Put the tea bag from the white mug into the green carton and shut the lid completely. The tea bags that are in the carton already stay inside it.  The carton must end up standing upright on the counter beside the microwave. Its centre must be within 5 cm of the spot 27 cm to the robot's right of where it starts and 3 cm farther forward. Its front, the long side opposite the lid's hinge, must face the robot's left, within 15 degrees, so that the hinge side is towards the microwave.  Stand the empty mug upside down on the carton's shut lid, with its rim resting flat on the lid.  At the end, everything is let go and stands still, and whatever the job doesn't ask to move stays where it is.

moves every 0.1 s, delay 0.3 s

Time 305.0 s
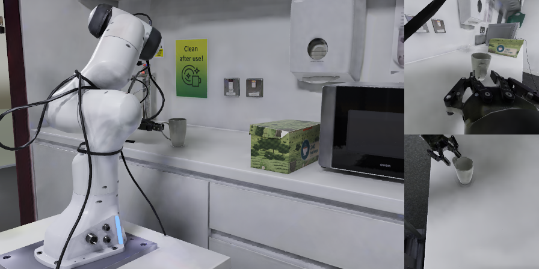C510 R464565637598520499499499400050e443480555

R509504497
R506504497
R503505498
R502504498
R502504498
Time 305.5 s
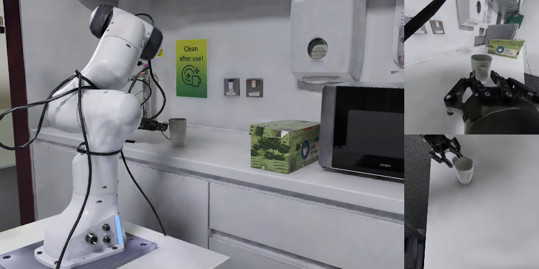C510 R467565637598519498498499400050e444480555

R501504498
R501502499
hold
hold
R499498501
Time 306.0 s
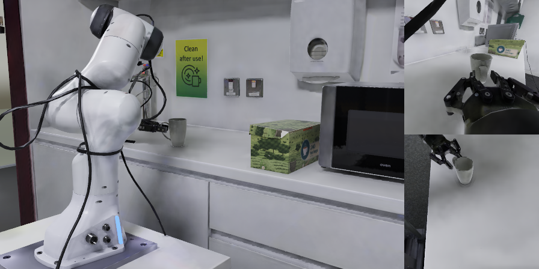C510 R468566636598518499499499400050e445480555

R499498500
R499498500
R499498500
R499498500
R499498500
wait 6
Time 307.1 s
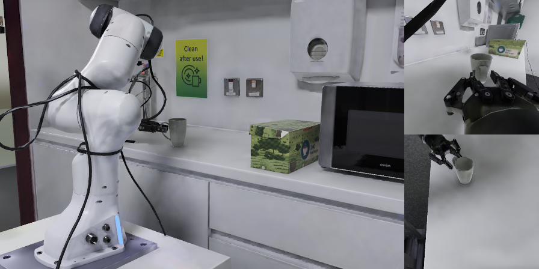C510 R468566636598518500500500400050e444480555

R500498500499500500487
R499496501499500500487
R499496501499500500460
R499496501499500500463
R499498500499500500464
R500499500499500500473
